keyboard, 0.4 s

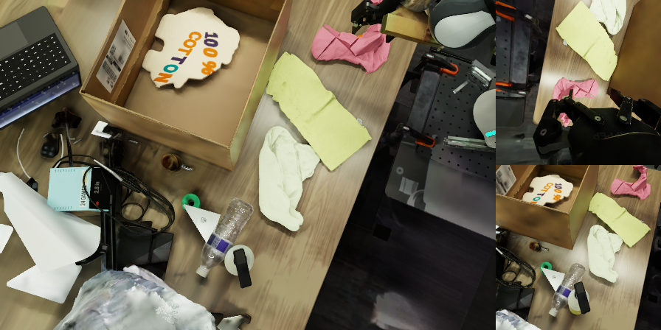R 305 946 513, -23 97 -4, -97 -22 13, 87. Camera 1153, 1 98 20, 100 -1 0

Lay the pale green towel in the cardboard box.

-
